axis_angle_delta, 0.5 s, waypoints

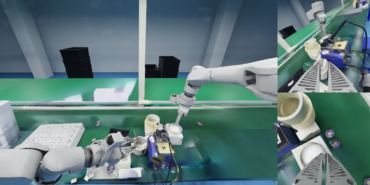R 480 -243 101, 7 11 -99, 85 -53 0, 8. L 261 52 164, 60 -61 -52, -79 -51 -33, 24. Base. Camera -123 27 652, 89 0 -46, 0 -100 0

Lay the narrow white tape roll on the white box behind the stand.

right position: 0.1 0.2 -0.1; rotation: 0.96 -0.12 -0.23 0.1; gripper: 2.3
left position: 0.0 0.0 0.0; gripper: 2.5
base: 0.0 0.0 0.0
